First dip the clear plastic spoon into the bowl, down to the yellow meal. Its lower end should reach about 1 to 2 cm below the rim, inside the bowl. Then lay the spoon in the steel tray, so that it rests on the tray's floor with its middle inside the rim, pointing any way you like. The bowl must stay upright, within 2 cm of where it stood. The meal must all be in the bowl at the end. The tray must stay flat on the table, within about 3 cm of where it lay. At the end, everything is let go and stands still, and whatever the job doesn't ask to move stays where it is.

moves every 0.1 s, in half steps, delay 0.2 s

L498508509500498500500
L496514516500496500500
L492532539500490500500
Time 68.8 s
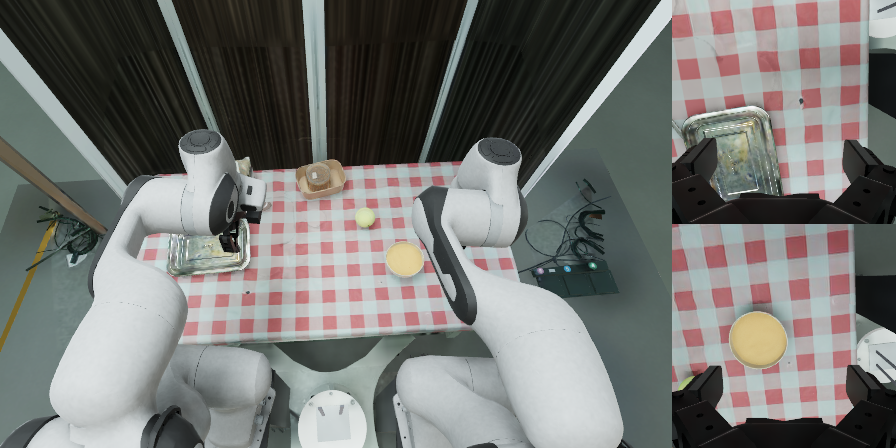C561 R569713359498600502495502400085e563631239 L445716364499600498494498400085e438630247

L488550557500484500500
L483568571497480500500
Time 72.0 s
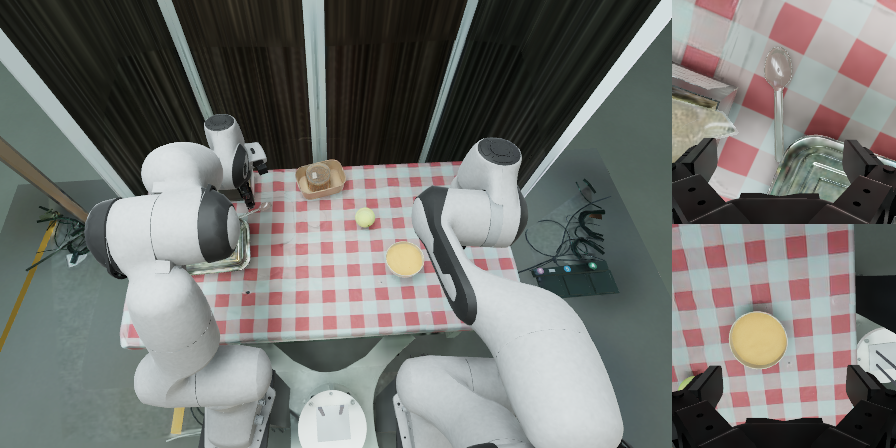C561 R569713359498600502495502400085e563631239 L433765421499600500544500410085e438635325

L500510508
L500508506
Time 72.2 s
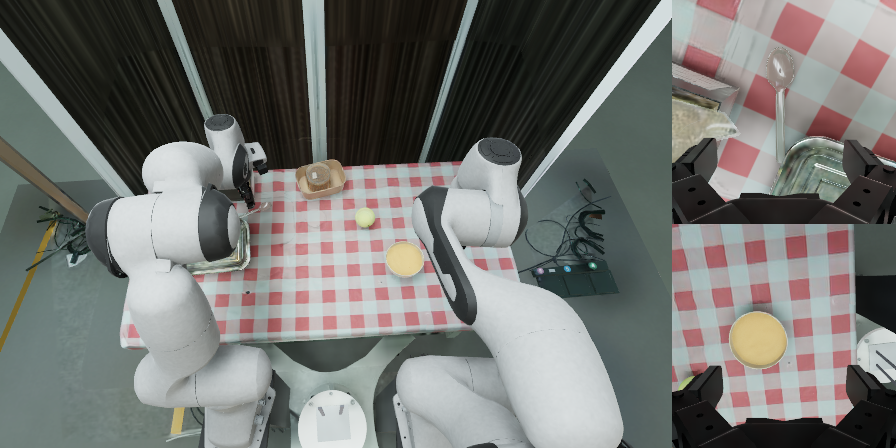C561 R569713359498600502495502400085e563631239 L433766422500600500545500411085e438636326

L500506503
hold
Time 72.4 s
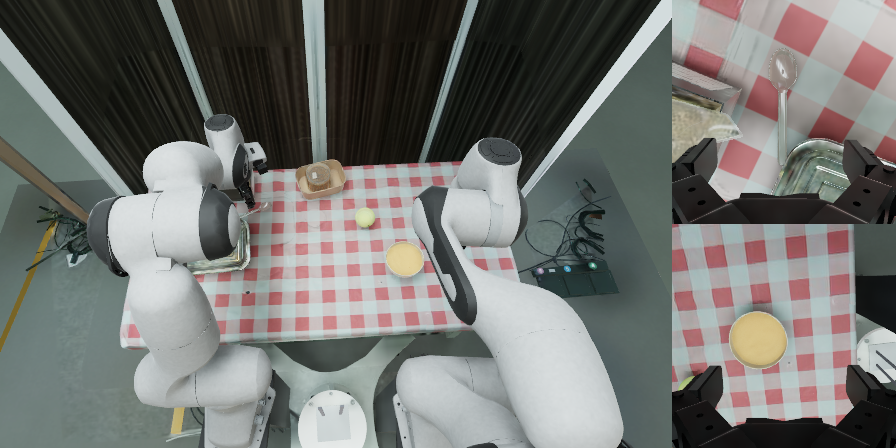C561 R569713359498600502495502400085e563631239 L433767422500600500546500411085e438636326

hold
hold
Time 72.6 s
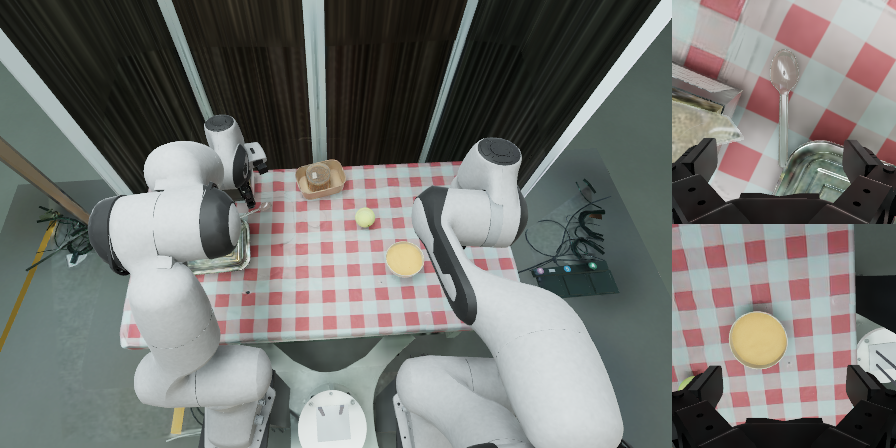C561 R569713359498600502495502400085e563631239 L433767423500600500546500411085e438636327

L501496499
hold
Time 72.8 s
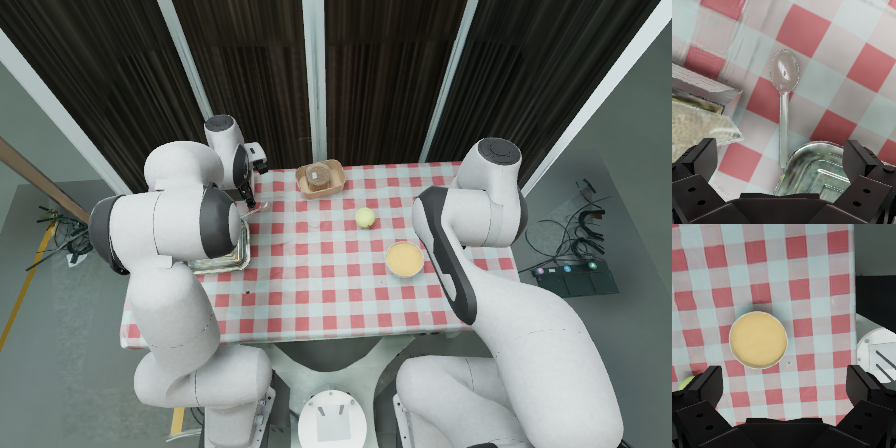C561 R569713359498600502495502400085e563631239 L433767423501600500547500412085e438636327

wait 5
L495498493501500499500
L491498489503500494500
L479502481508500486483
L469506472513500480483
L466518466517500475468
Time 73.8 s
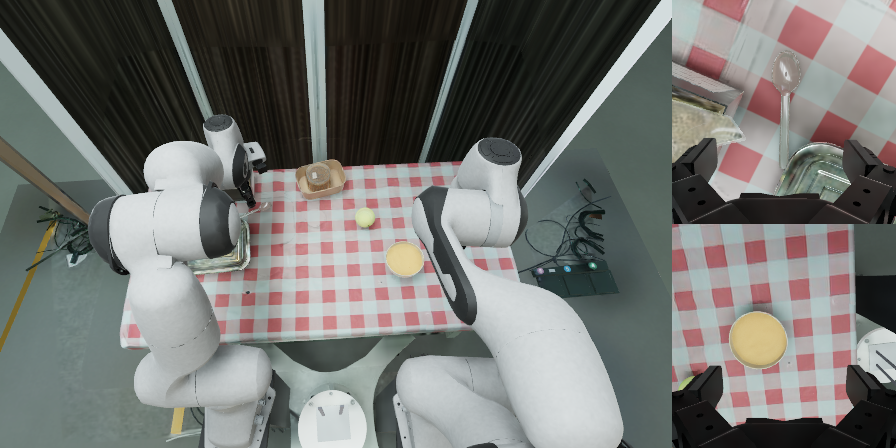C561 R569713359498600502495502400085e563631239 L432767423503600502548500412083e437636327

L472528463519502474482
L489536471519502474467
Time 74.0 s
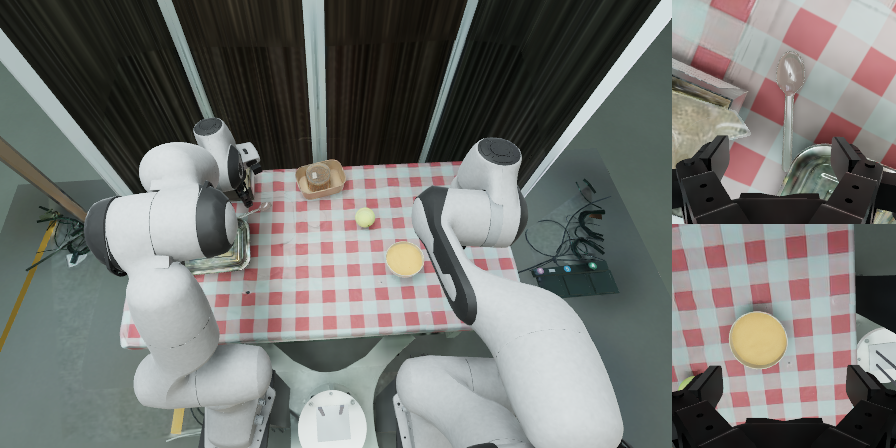C561 R569713359498600502495502400085e563631239 L429769423510599506549500413066e435636326

L506542481519502474482
L517548494520502475476
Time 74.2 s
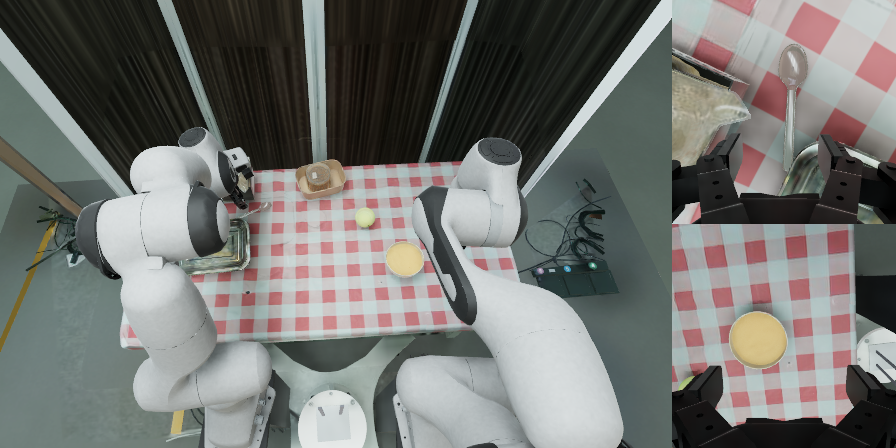C561 R569713359498600502495502400085e563631239 L427771421517598511550501413050e432636326

L520556502519502477490
L516560504512504484492
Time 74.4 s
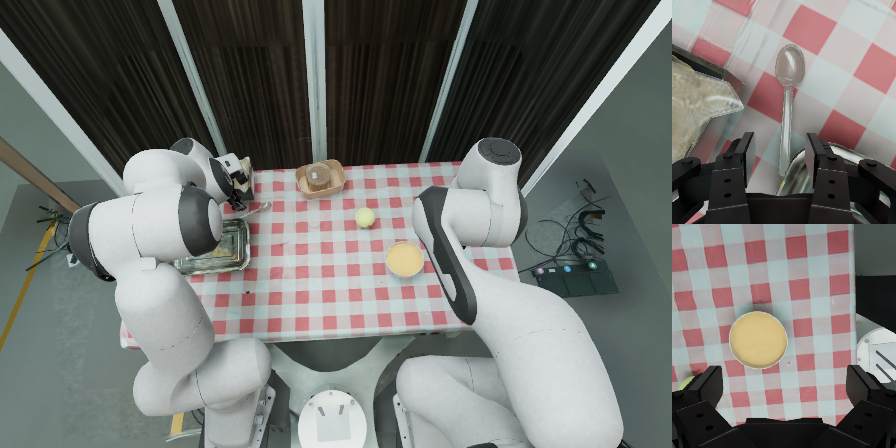C561 R569713359498600502495502400085e563631239 L428774420526595518551502414030e429637326

L513558504507504493500
L510548507503504497500
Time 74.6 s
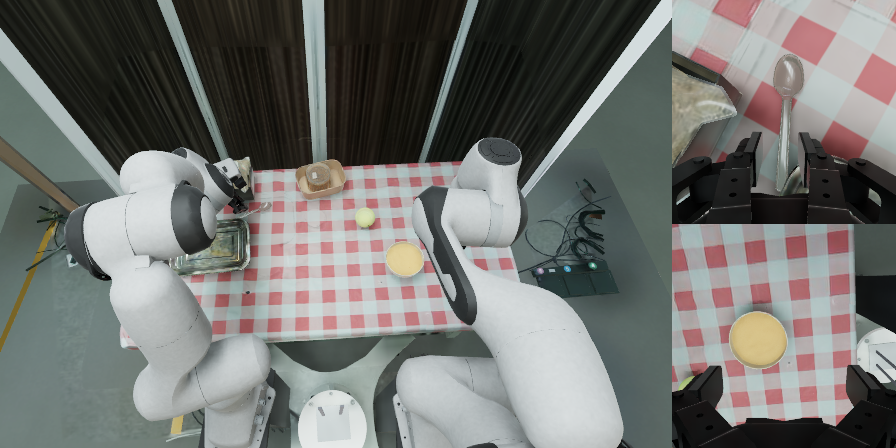C561 R569713359498600502495502400085e563631239 L429777420529593520551502414026e427638328

L512536511504504498500
L512528514504506498500
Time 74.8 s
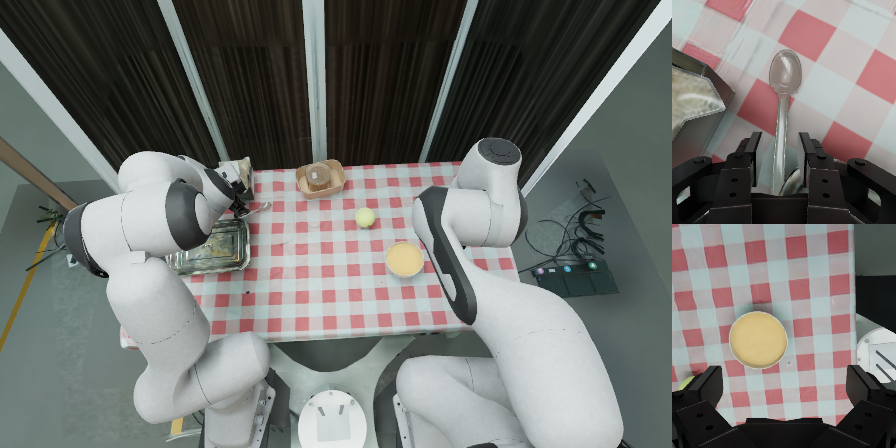C561 R569713359498600502495502400085e563631239 L429781419530593520552502414025e425640330

L508522512504506498500
L506522511504504498500
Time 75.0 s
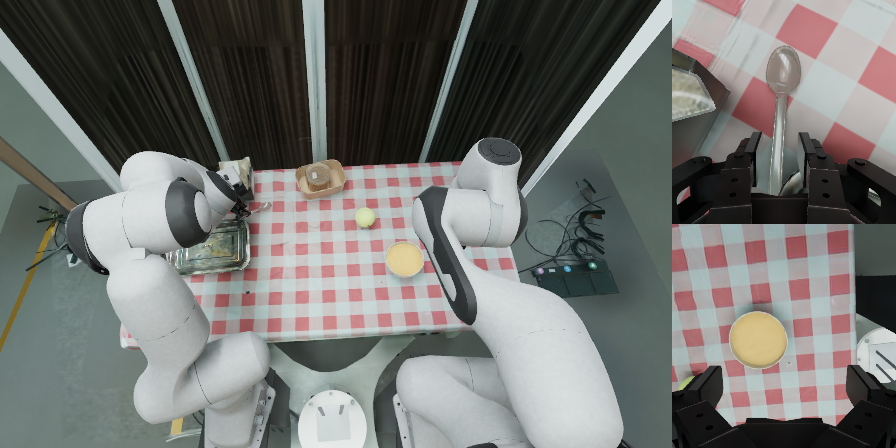C561 R569713359498600502495502400085e563631239 L430783419530593520551502414025e425641331

L503520511
L505522510
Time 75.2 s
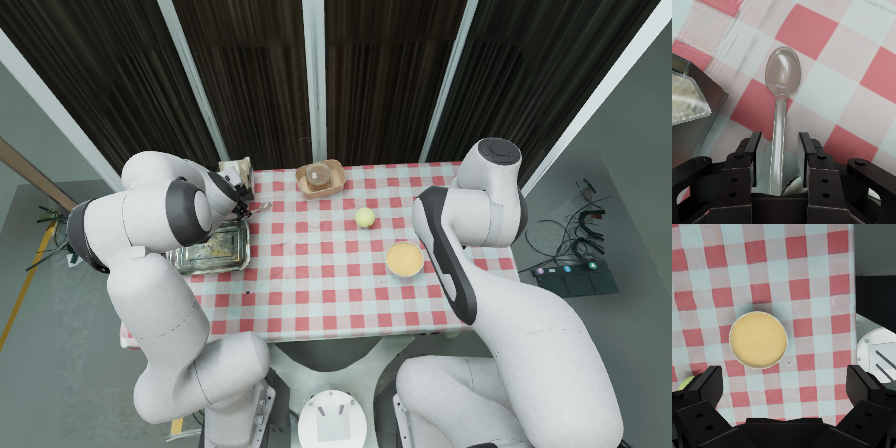C561 R569713359498600502495502400085e563631239 L430784420530593521551502414025e424642332

L505522510
L505522510
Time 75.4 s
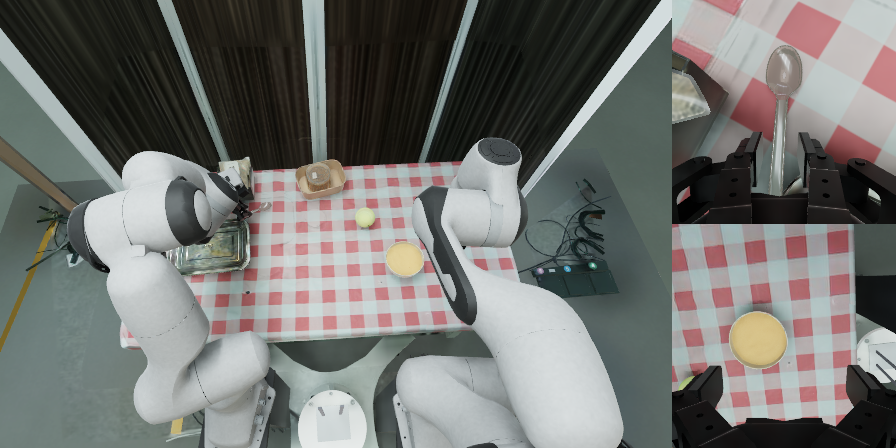C561 R569713359498600502495502400085e563631239 L430785420530593521552502414025e424642332

L505522510503506500500
L505518510503506500500
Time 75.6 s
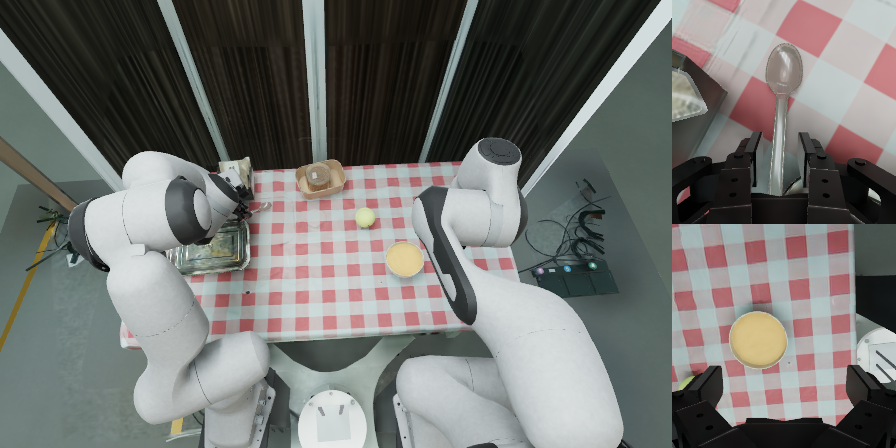C561 R569713359498600502495502400085e563631239 L430786420530593521552502414025e424643333

L505514510
L505510510
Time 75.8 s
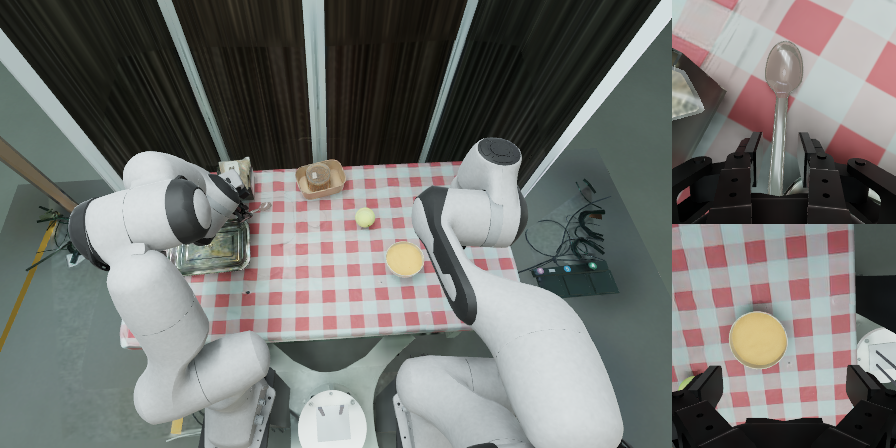C561 R569713359498600502495502400085e563631239 L430787420530593521552502414025e423643333

L505508510
L505508507
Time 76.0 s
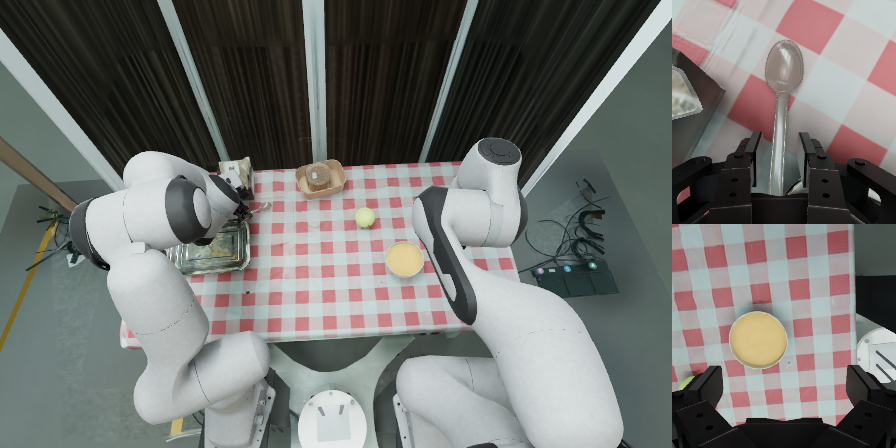C561 R569713359498600502495502400085e563631239 L430787420530593521551503414025e423644334

L502506504
L500504503
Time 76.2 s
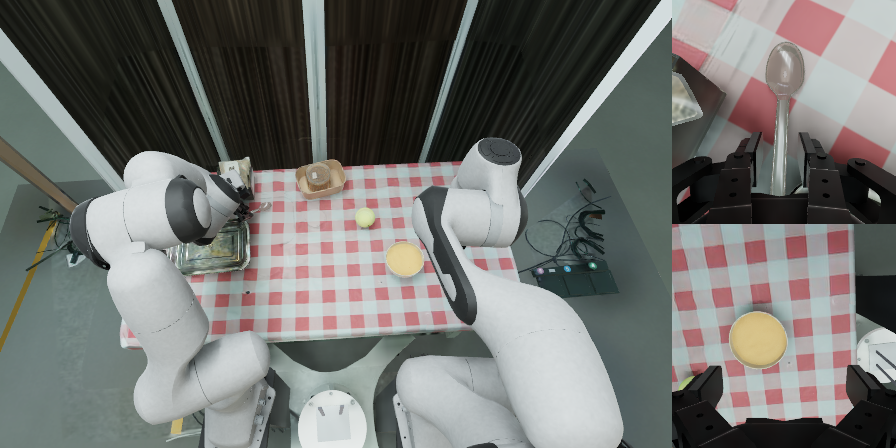C561 R569713359498600502495502400085e563631239 L430788421531593521550503413025e423644334

hold
hold
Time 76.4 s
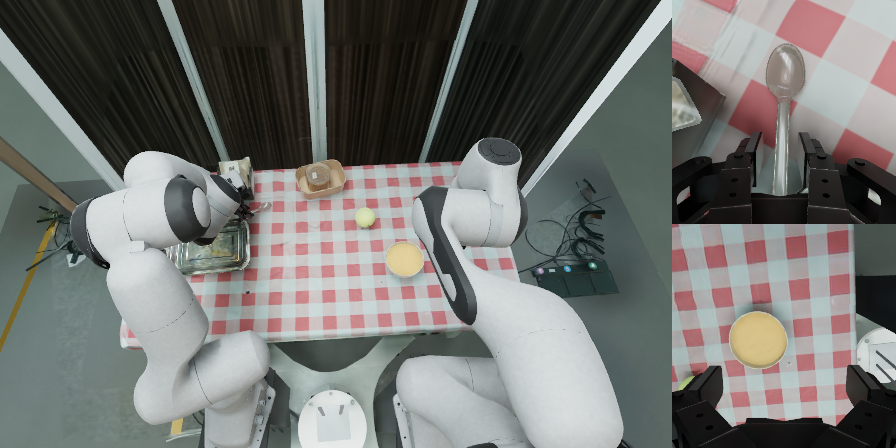C561 R569713359498600502495502400085e563631239 L430788421531593521549503413025e423645335

hold
hold
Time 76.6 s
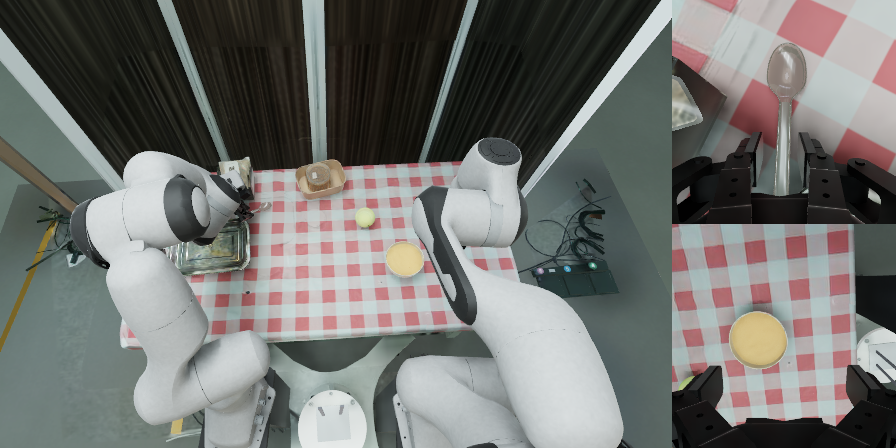C561 R569713359498600502495502400085e563631239 L430788421531593521549504413025e422645335

hold
L500500497499500499475
L500500497499500499475
L500500497499500499476
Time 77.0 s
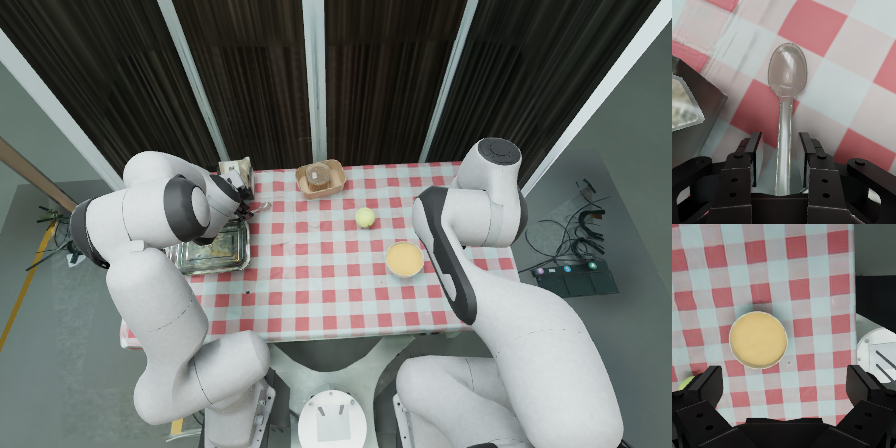C561 R569713359498600502495502400085e563631239 L430788421531593521549504413024e422645335

L500500497499500499491
L501500496499500499492
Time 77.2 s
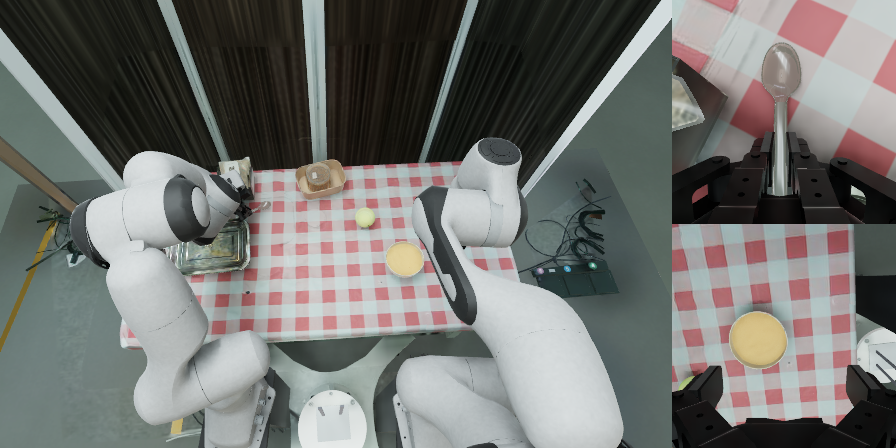C561 R569713359498600502495502400085e563631239 L430788421531593521549504413008e422645335

L501500496499500499492
L501500496499500499492
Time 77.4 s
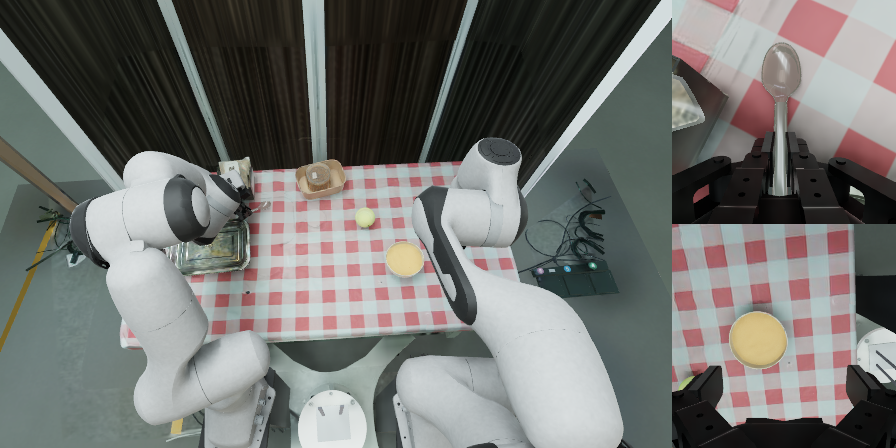C561 R569713359498600502495502400085e563631239 L430788421531593521549503413008e422645335

L501500496
L501500499
L501500499
hold
L500496500503500503492
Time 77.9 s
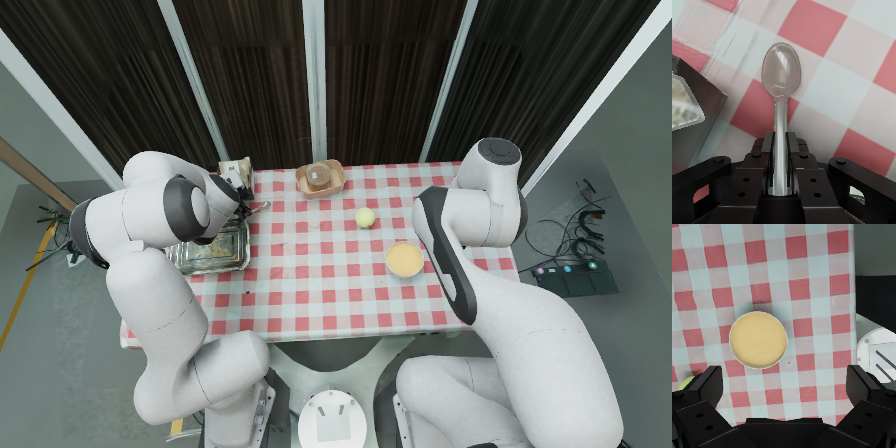C561 R569713359498600502495502400085e563631239 L430788421531593521549503413008e422645335

L499494504507500504492
L498492509512500508492
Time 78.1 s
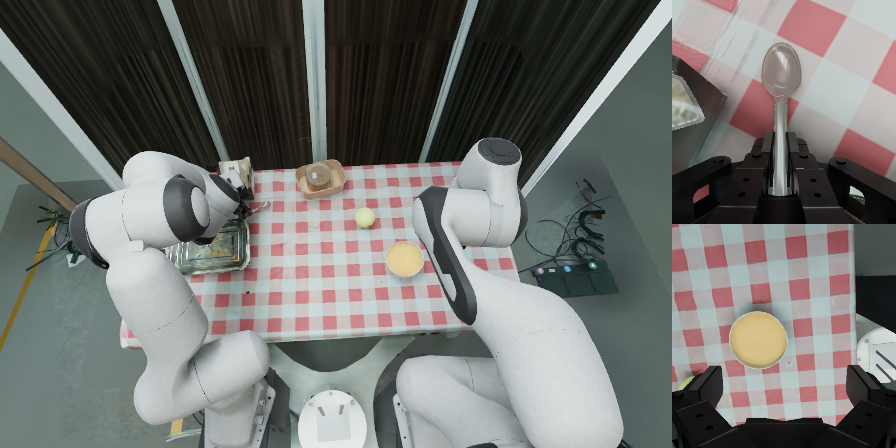C561 R569713359498600502495502400085e563631239 L430788421532593521550503413008e422645335

L496490516516500509492
L495488514515500511492
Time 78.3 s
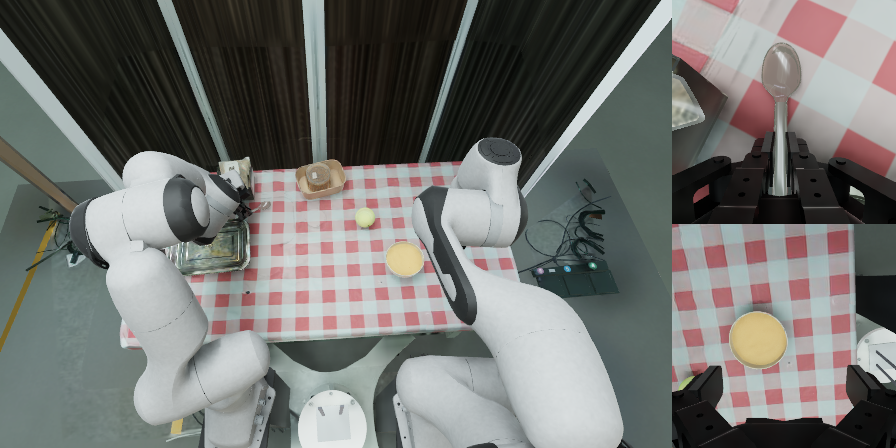C561 R569713359498600502495502400085e563631239 L430788422531592522550504413008e422645335

L495488509513500509492
R510500498500504500500 L493480502509500508492
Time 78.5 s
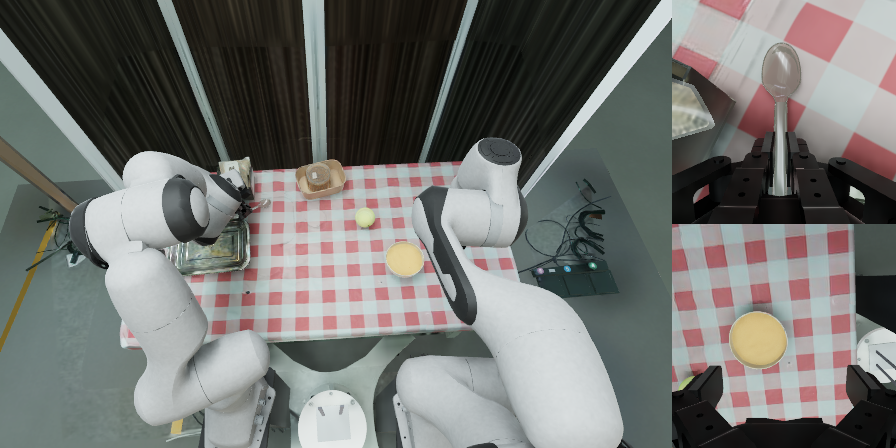C561 R569713359498600502495502400085e563631239 L430787423530592526549509414008e422645335

R520500496500506500500 L493472496507500507492
R545500490500516500500 L494446489506500505492
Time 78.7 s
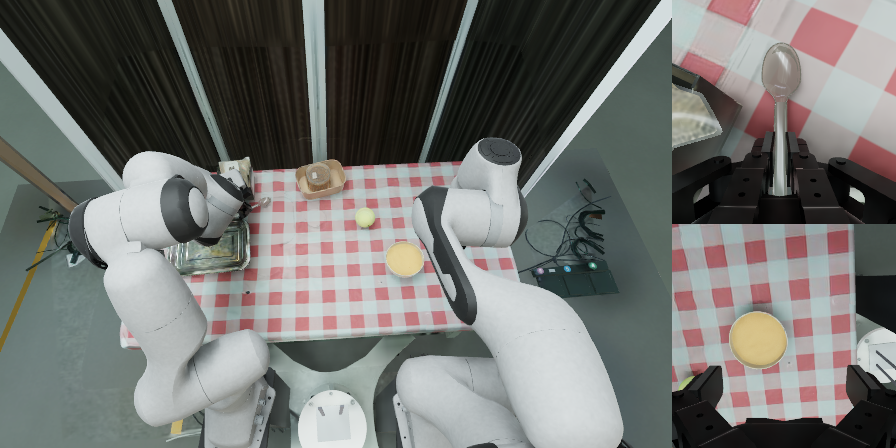C561 R569713359498600502495502400085e563631239 L430786424529592528549510414008e422645334

R566500484500524500500 L495420482505500507492
R577500481500528500500 L502396472502502507492
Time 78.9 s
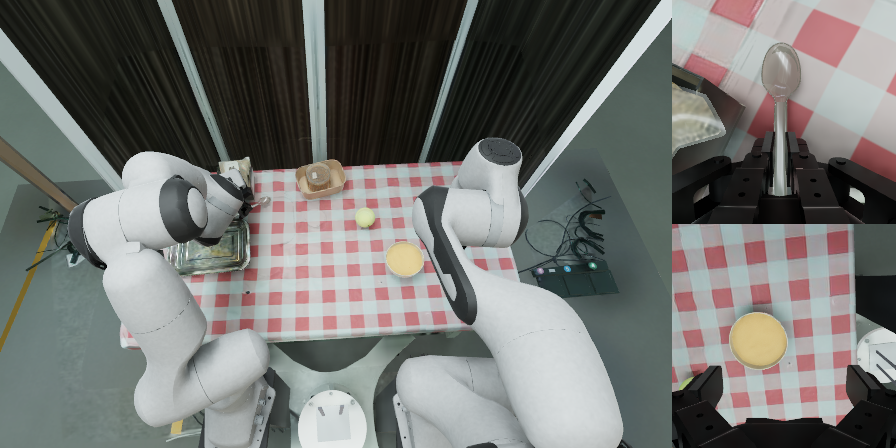C561 R570713359498600502493502400085e562631239 L430785424529591528550511414008e422644334

R578500477499526499500 L510382463499504507492
R571500476500524497500 L511382456496506510492
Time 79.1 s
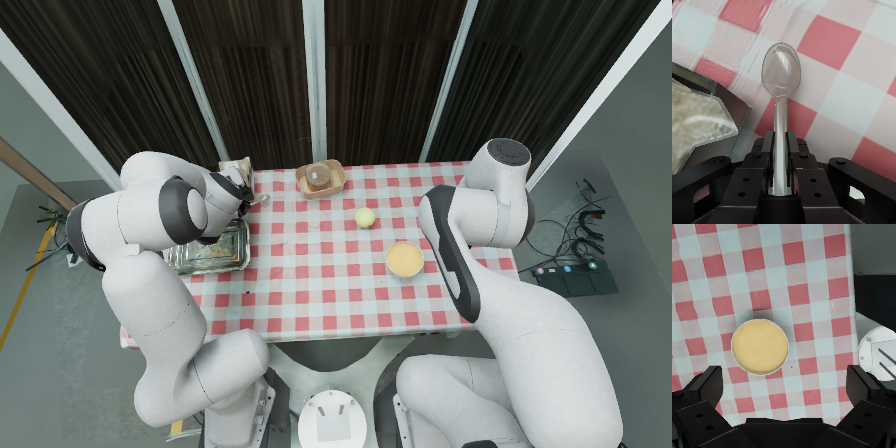C561 R575713358497600503487502401085e561631239 L430781425529591529549512414008e423641331

R566500476500524497500 L529396448492510514492
R566500476498524496500 L547412443492512517492
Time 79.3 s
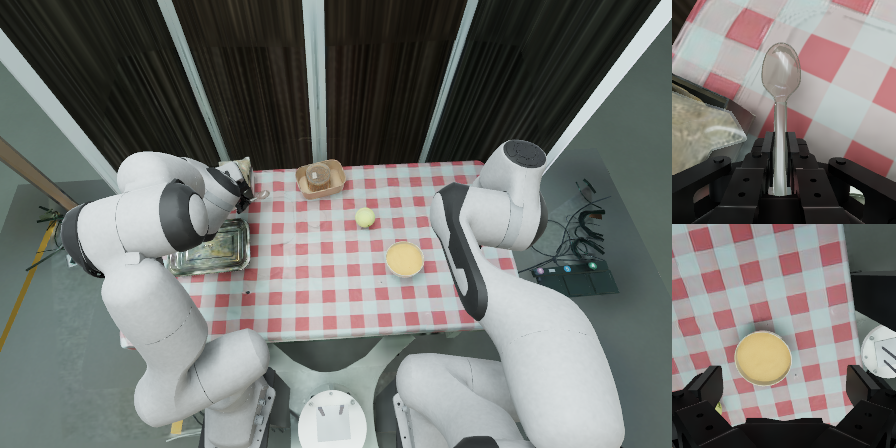C561 R581713357497600503480502402085e560631239 L431771423529591528547512412008e427636324

R564500475498524496500 L558428442492512517492
R560500476498522496500 L571450443491514519492
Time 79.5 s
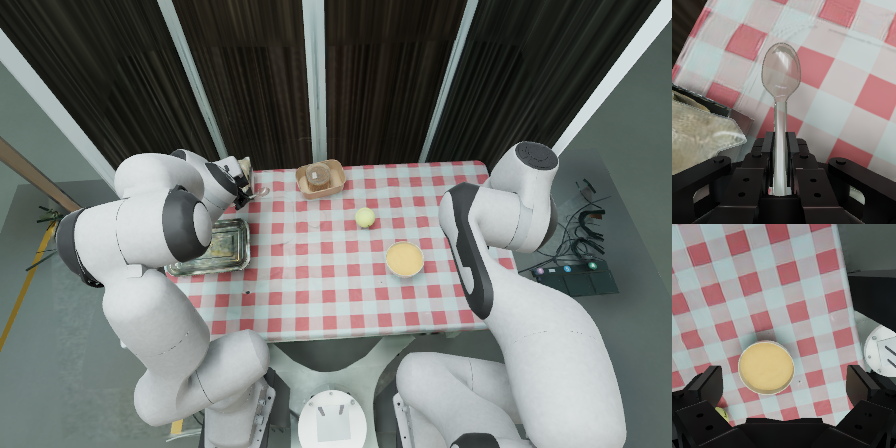C561 R586713356497600503474502403085e559631239 L435765420528593526543512411008e430632319

R557498476500520497500 L578466444491514519492
R554498479500520497500 L578476447492514517492
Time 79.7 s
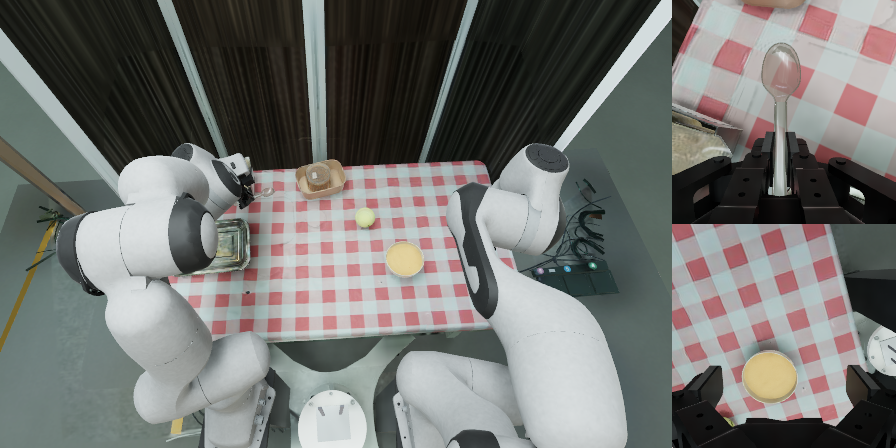C561 R589713355497600503470502405085e559631239 L441761417526594522539511409008e434630315

R543498483500516497500 L580482448494514519492
R535498486498512496500 L580484451494514519492
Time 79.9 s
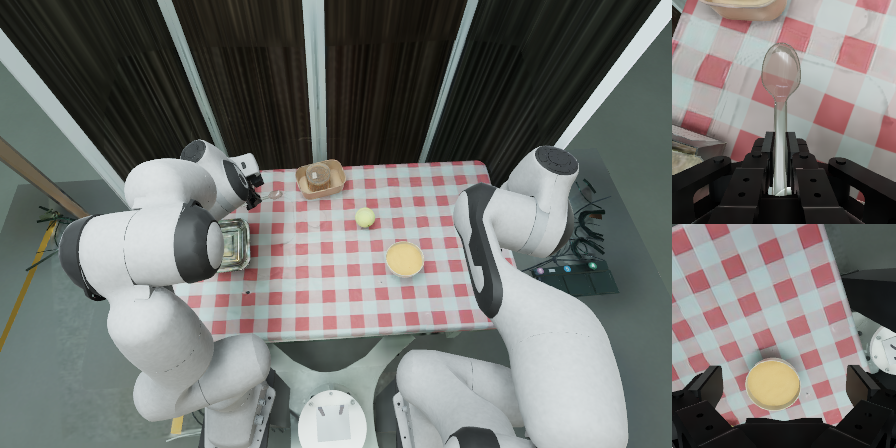C561 R593713354497600503466502406085e558631239 L448760414524595519535510407008e436629313

R529498489498510496500 L579484453494514519492
R521498492498508496500 L582482453497514519492
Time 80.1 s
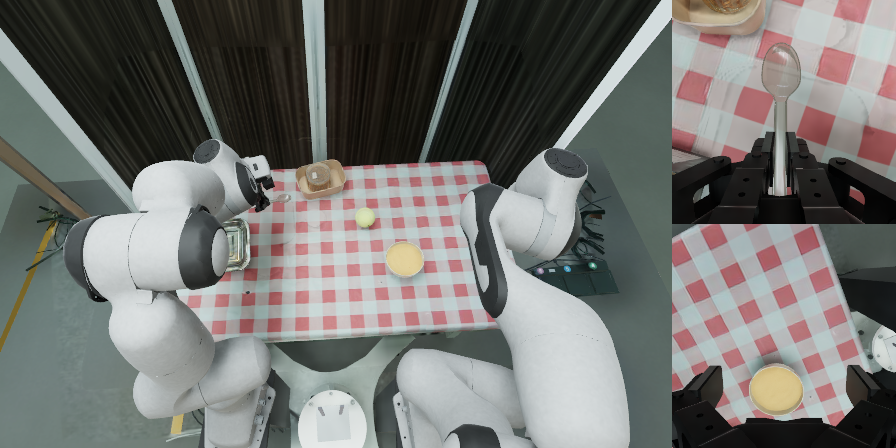C561 R594713354497600503464502407085e558631239 L453760412522596517532509406008e438628312

R518498492498506496500 L583482454497514519492
R514498494498504496500 L582480455498514517492
